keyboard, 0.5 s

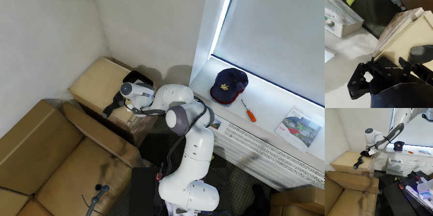R -155 1253 723, 12 92 37, -99 16 -7, 89. Camera 1365, 0 89 46, 100 0 0

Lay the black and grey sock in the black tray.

> a61 f6 s11 e5
